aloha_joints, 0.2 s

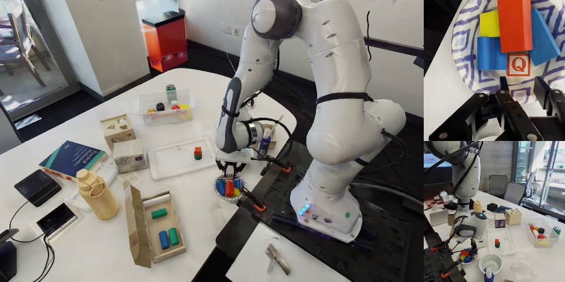R joints -25 42 14 -148 10 179 35, 339 -20 53, -12 21 -97, 87 50 0, 37. Camera 34 516 904, 42 -55 -72, -80 -61 0
[-0.432, 0.732, 0.236, -2.576, 0.172, 3.127, 0.619, 0.41]

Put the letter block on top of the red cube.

[-0.433, 0.737, 0.234, -2.573, 0.167, 3.130, 0.616, 0.42]
